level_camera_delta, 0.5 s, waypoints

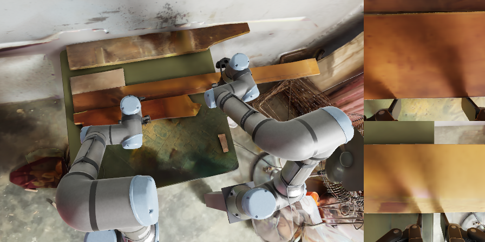R 331 1221 519, 0 100 -1, 98 0 20, 30. L -103 1231 318, -1 100 -1, 98 1 21, 88. Camera 1239, 10 96 27, 99 -10 0

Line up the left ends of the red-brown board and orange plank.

R498500510500500500499 L496500512500500500499
